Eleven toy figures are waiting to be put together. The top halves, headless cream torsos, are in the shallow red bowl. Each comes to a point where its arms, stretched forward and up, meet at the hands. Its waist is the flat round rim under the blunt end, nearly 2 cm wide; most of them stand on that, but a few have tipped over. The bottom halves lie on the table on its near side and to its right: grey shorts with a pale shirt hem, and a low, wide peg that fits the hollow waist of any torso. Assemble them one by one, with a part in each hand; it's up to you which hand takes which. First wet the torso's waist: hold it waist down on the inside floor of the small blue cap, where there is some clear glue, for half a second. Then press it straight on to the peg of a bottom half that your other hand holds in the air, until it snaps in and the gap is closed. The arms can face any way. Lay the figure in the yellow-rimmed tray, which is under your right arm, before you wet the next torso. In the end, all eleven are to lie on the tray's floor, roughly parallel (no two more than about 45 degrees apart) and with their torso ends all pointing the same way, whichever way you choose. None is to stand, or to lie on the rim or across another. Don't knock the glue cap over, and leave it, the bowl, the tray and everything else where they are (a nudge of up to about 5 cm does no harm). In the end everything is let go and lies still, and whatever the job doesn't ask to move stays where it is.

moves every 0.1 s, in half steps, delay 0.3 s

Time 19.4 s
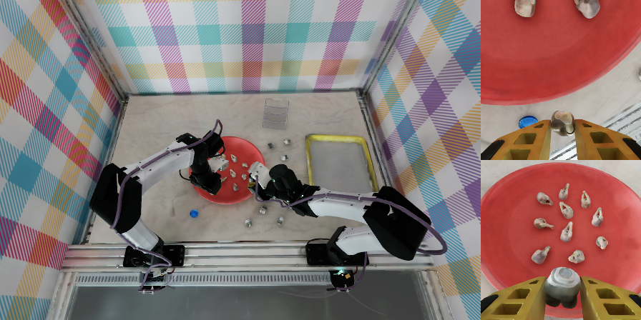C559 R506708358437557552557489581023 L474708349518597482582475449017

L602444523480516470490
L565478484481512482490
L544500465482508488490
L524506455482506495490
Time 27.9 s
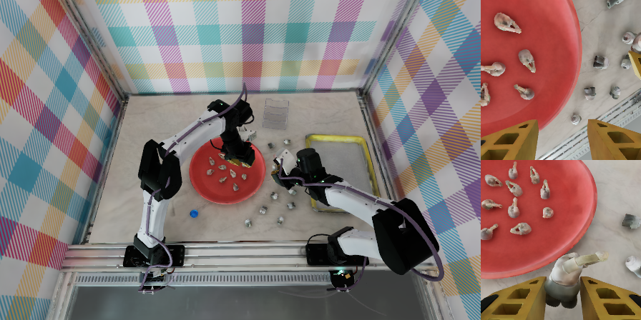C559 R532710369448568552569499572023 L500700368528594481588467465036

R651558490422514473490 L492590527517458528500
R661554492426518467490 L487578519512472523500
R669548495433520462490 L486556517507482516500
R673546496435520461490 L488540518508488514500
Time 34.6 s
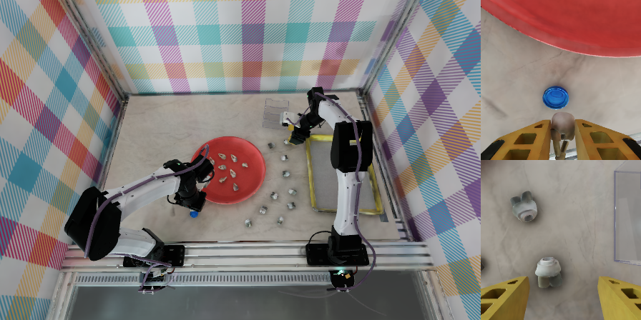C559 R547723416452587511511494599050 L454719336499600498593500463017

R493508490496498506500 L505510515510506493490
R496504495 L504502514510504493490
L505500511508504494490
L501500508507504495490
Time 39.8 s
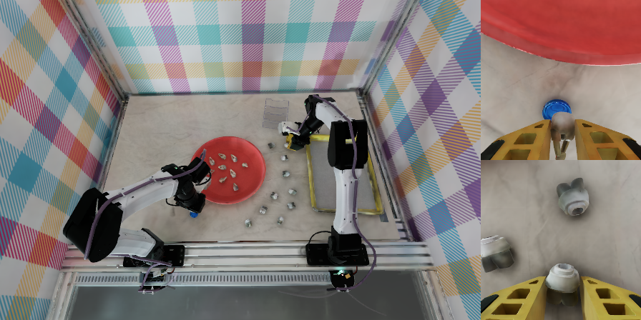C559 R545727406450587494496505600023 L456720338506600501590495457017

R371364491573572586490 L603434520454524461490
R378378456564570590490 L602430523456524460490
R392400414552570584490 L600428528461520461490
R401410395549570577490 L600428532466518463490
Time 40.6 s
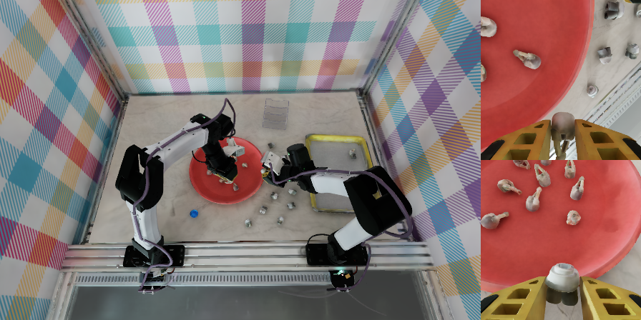C559 R516719368434564540544490589023 L490703357536588468571452448017

R471396533526526543490 L537498470485508491490
R481408532522520536490 L530504465487506495490
R487418530520516530490 L523500472489504496490
R488422527519514529490 L514498478492502497490
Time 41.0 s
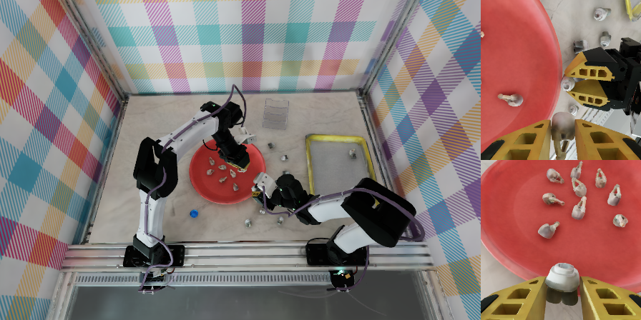C559 R508719354431554549553492584023 L500700364544583465564444447017

R487424525521512528490 L512498482492500497490
R486424524520510526490 L512498484493500499490
R486430522518508525490 L512496484493500499490
R488446518515504520490 L513496485494500496490
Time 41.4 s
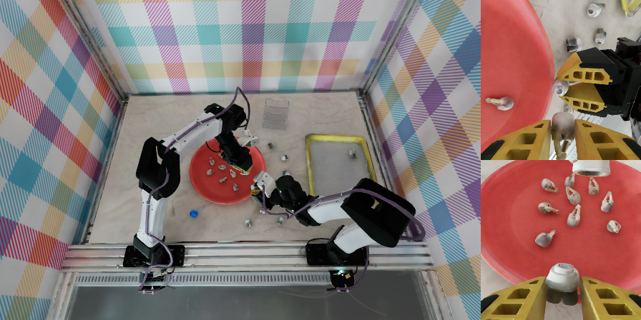C559 R508717355432551552557492582023 L502700362544582462562442447017

R490464513510502513490 L510496487495500498490
R494478507508500508490 L506498493
R495488504 L503498497
R499494503
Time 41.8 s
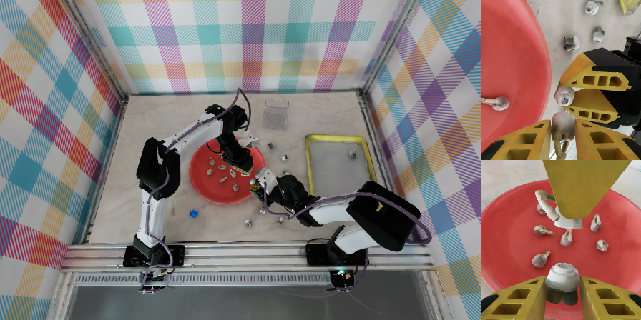C559 R507711357430543558561492579023 L503700361544581461562441448017

hold
hold
R499504498
R499504498
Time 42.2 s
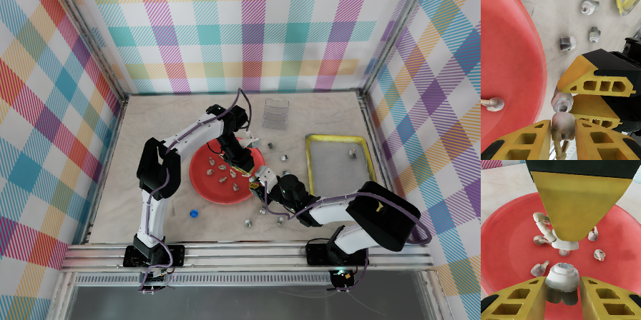C559 R506708358429538559561492579023 L504700360545580460562440449017

R499504498
hold
hold
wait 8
R498500501
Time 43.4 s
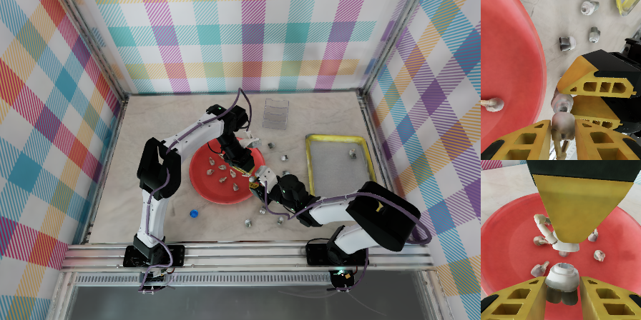C559 R506708358429538559561492579023 L504700360545580460562440449017

R497498503 L501500502
R495492504501500502490
R492488508
R489482509503500503490
R486476513504500505490
R481468517505500507490
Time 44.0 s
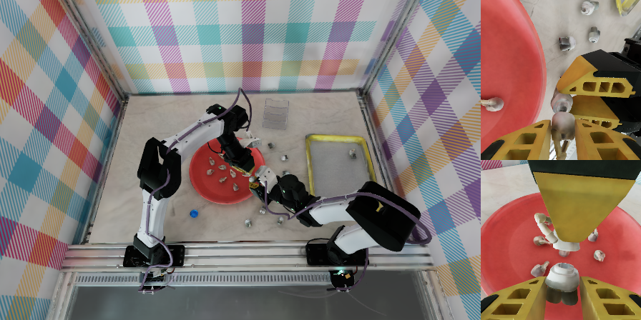C559 R506708358429538559561492579023 L504699360545580460562440449017

R478462519506500508490
R474438525514500516490 L500506496
R467412530521500523490 L501510493498502501490
R467402530524500529490 L503512492
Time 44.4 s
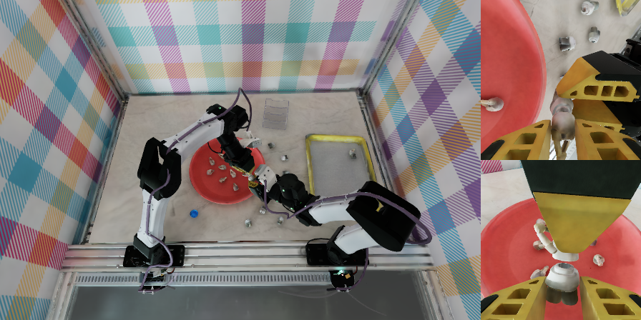C559 R505706359428536560561492579023 L504699360545580460562440449017

R467396530526500530490 L502514490496502502490
R471400528526500530490 L504514489
R470402526526500530490 L504514489
R485448515514500516490 L502506495497502499490
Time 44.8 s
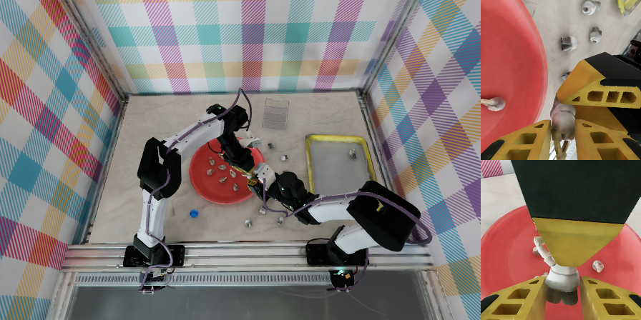C559 R504705360428535560561492578023 L504700360544580461562441449017

R499496503500500500490 L502498499499500498490
R498498501
R500500500
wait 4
L502500499499500498528
L502498499499500498528
L502500499499500498522
hold
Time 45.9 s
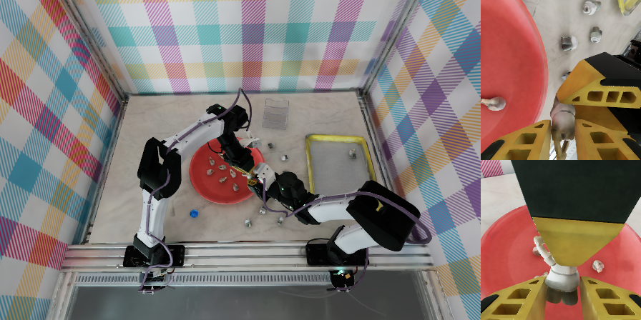C559 R504705360428535560561492579023 L504700360544581461562441449019

hold
R502504499
R502504499
hold
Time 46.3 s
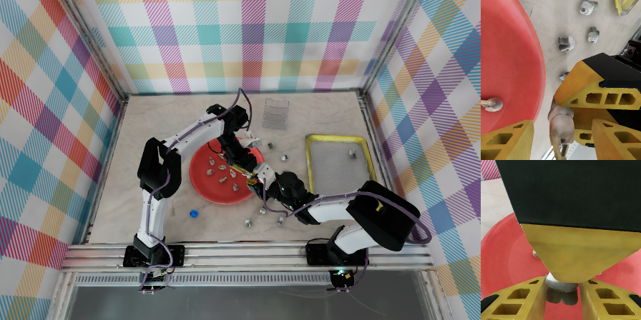C559 R504704360428534560561492578023 L504699360545580460561440449043

R515522494497500497490 L489484509
R530540489495502498490 L481466517501498502500
R571546503481504496490 L477478537498480516500
R606534527467508495490 L477498552497464532500
R648546524437516482490 L467532563492432556500
R671576492407518469490 L461554570489408573500
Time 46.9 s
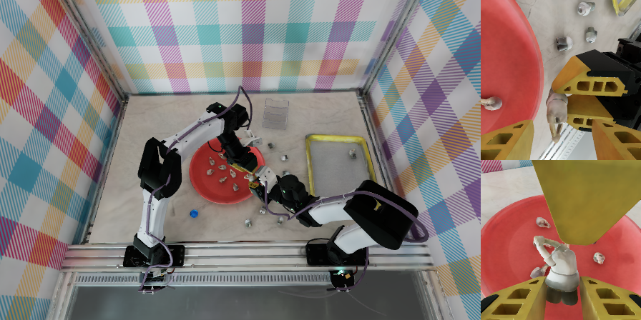C559 R507709358429538560562492578023 L504697361545580460561440449043

R664572491400520468490 L464554571493398573489
R657552498403524473490 L476546574502400565489
R654536511409532477490 L480540572510402557494
R646534514414536479490 L487538569514404551500
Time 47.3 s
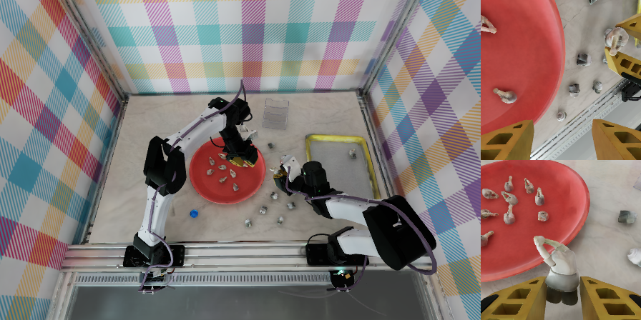C559 R533715368444556561575504566023 L503700368537587468584453472041

R656536516423544470490 L494540570520404546500
R674532523432550460490 L496542574525406541500
R676520536450550461490 L498542575529410535500
R670514547460548465490 L501542576531414530500
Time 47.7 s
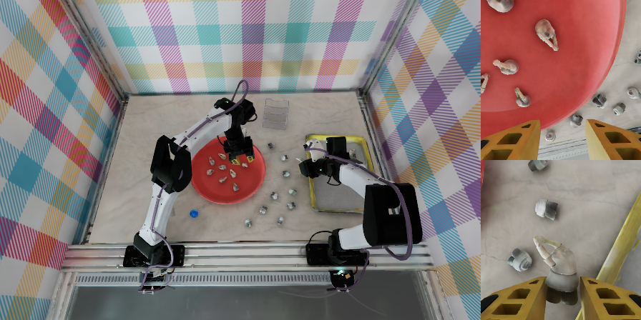C559 R560719379465582546590515542023 L501707375523595479597479513033

R635524532468536477490 L505538570529430522500
R603534520473528484490 L508536562529442516500
R557542495477518493490 L501534546523460512500
R527544482481510497490 L492534532518474512500
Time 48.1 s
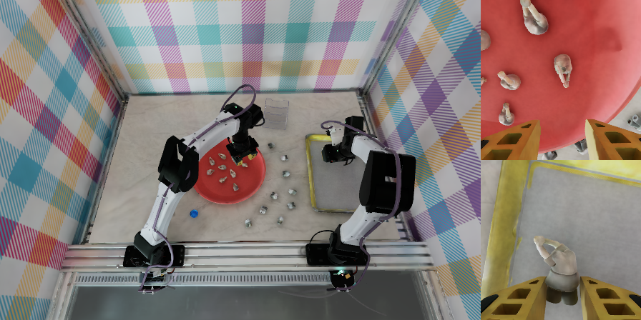C559 R587722391491593535599504515023 L502714381512599491587494549033

R511526480487506499490 L486526524514484511500
R508514483491506500490 L485520520511490510500
R506508484491506500490 L490512522510492509500
R505508482492504501490 L489512520510494509500
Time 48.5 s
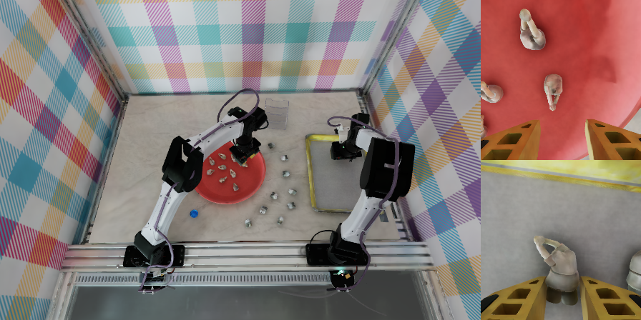C559 R596728394498596529600500507023 L503719384509600498578495563033

R504508481490504502490 L489510520510494509500
R504508481490504502490 L489508520512494508500
R503508481490504502490 L490506517510496507500
R503508481490504502490 L492506512507498506500
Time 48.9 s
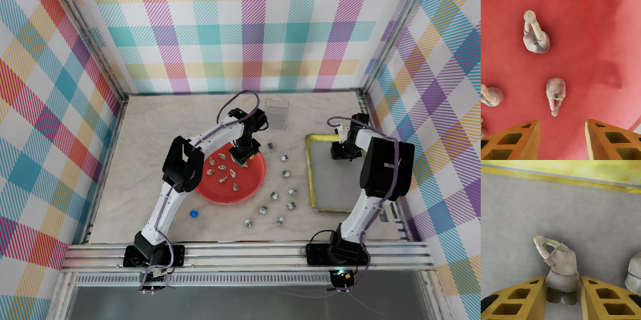C559 R596728395499595530600499507023 L503720384508600498576495564033

R500506485492504501490 L494504507
R500502489494502501490 L497504503
R499500494
hold
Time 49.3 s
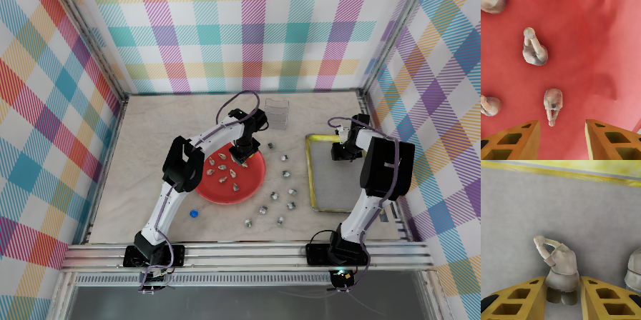C559 R596729393499596528600499506023 L502721387505600503575494565033

hold
hold
hold
hold
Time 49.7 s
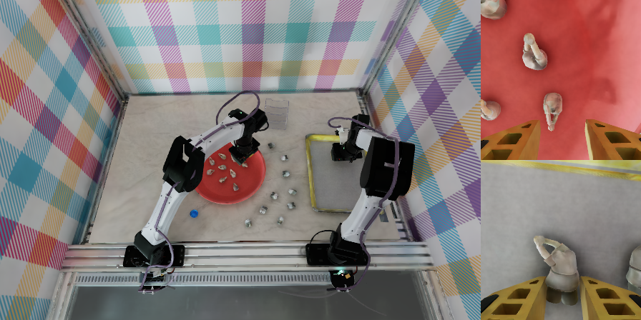C559 R596729393499596527600500506023 L501721387504600504575495566033

hold
hold
hold
hold
R499500503501500502521 L498510496498498501500
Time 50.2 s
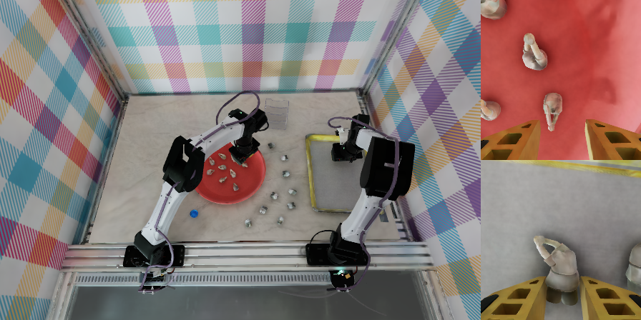C559 R597729392499597526600500505023 L501721387504600504575495566033

R499500503501500502521 L498522495496496502500
R499500503503500501518 L497534493493496503500
R501496508 L499538492493496505500
R501496508 L499532494495496502500
R501496506 L500522496496498502500
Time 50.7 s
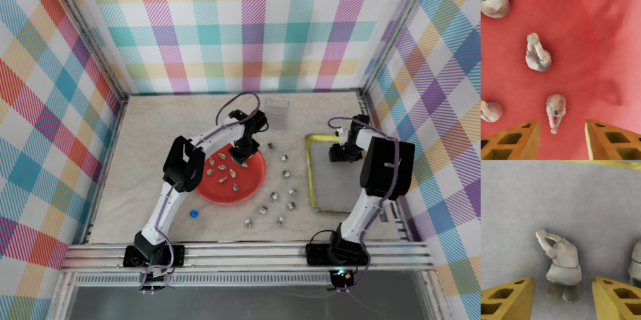C559 R596730392499597525600500505042 L501722386503600503575496566033

R501498506 L502512499
R501496506 L504508500
R501496506 L503504501
R501498506
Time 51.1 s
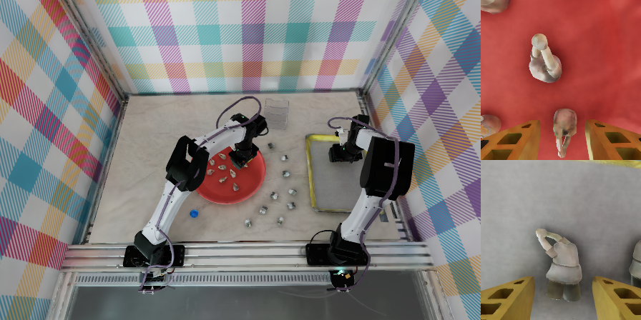C559 R596730391499597524600500505042 L500728385500600499574501567033

R500498504
R500498504
hold
hold
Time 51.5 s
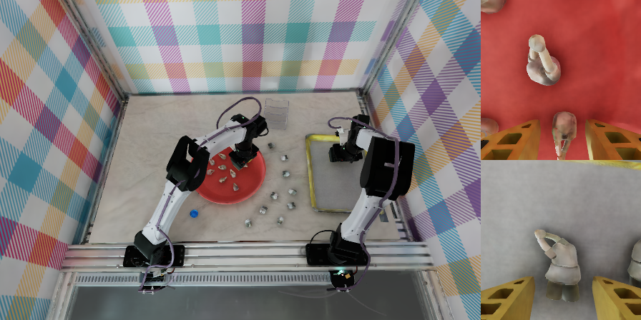C559 R597730392499597525600500505042 L500729385500600499574501567033

hold
hold
hold
hold
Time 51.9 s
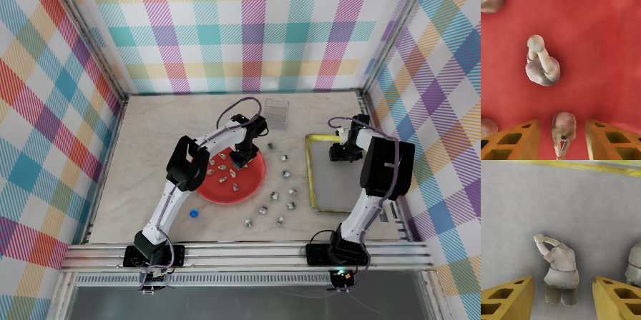C559 R597730392499597526600500505042 L500729385500600499574501567033

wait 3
R501474506506500499500 L502500499498500501467
R502450514514500496500 L502500499500500500467
R470424487510500498500 L500498500500500500484
R440404459504498500500 L500498500500500500484
R398424423500504504508 L500498500500500500484
R367460397494510507508
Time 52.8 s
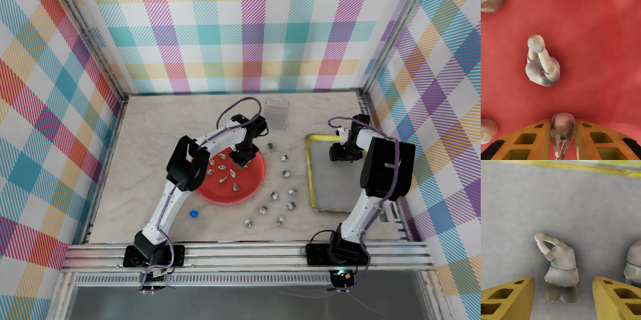C559 R597728393500596528600499505042 L500729385500600499574501567017

R360496381492514508505 L504474505505500496490
R368508384495516504500 L509450509509500491490
R380504396501518502500 L487408486507514495490
R384498405506518499500 L463366462505528498490
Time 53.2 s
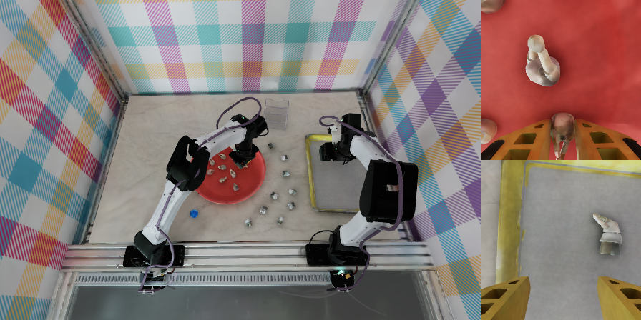C559 R580716383496594534600502506049 L500729385500600499574501567017

R387496412511518500500 L424360422507566497490
R388496414513518499500 L394374389511600495490
R388494414513518501500 L380418378515614495490
R388492416514518502500 L397452401521616488490
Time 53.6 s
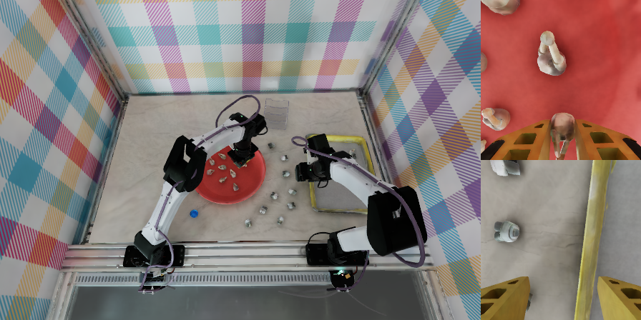C559 R556718365493594532600505507050 L498723383501600500578500562017

R389494413513516501500 L406476412525612487490
R392500414510514498500 L405484413524608489490
R390504420509512496500 L403498414522596490490
R381500428512510497500 L404512418520584491490
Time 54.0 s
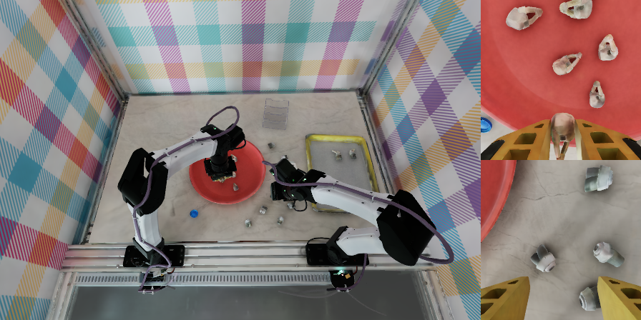C559 R532717348489593536599508511050 L477712359500600498598501518017

R391498441513508499500 L431540443518566492490
R406502452513504499500 L456558469518550492490
R450514476512506497500 L482556495514532492490
R479522496512506497500 L493546505512520493490
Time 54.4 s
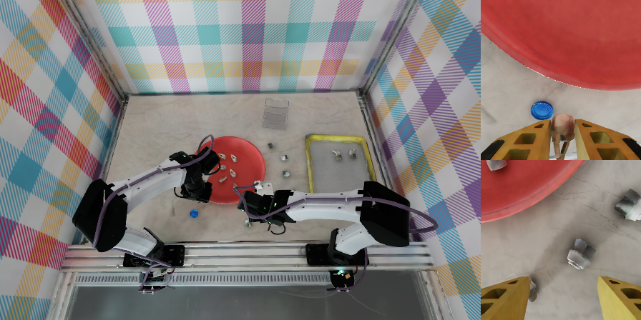C559 R511720331486592536598509515050 L459715340502600501597499474017

R493516510512506497500 L505518517514512492490
R497508512512504497500 L509504520512508493490
R500506511511502495500 L509496520510504493490
R504506509510502493500 L507496516508504494490
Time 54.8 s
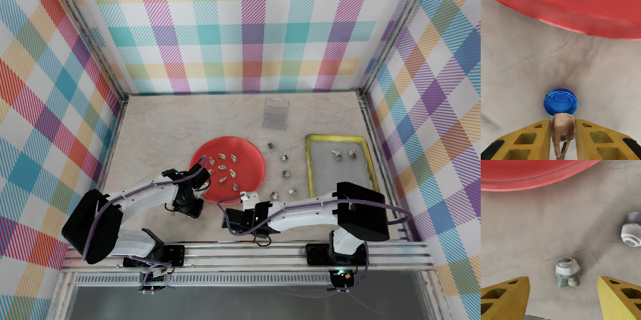C559 R502722325486592537599509515050 L453725334501600500592499460017

R504506509510500493500 L504496514507504495490
R506506508510500493500 L504496514507504495490
R502504505508500494500 L502496510507502495490
R502502504505500496500 L502496505
